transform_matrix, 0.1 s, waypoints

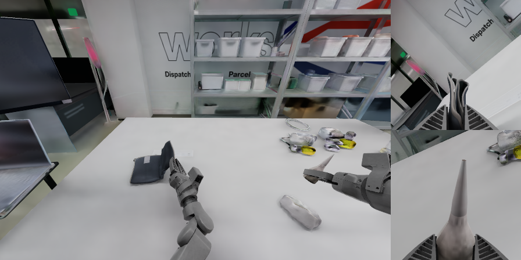R 252 -416 228, 81 3 -59, -21 -92 -33, 43. L 434 135 135, 93 37 1, 27 -67 -69, 18. Base. Camera -119 25 639, 86 0 -50, 0 -100 0
right matrix: 0.552 -0.215 0.805 0.252 -0.396 -0.918 0.027 -0.416 0.733 -0.334 -0.592 0.228; gripper: 0.043
left matrix: 0.248 0.270 0.931 0.434 -0.648 -0.668 0.366 0.135 0.720 -0.694 0.009 0.135; gripper: 0.018
base: 0.000 0.000 0.000

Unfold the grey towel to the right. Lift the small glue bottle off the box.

right matrix: 0.552 -0.215 0.805 0.265 -0.396 -0.918 0.027 -0.384 0.733 -0.334 -0.592 0.229; gripper: 0.037
left matrix: 0.263 0.129 0.956 0.417 -0.700 -0.657 0.281 0.129 0.664 -0.743 -0.082 0.106; gripper: 0.038
base: 0.000 -0.001 0.000
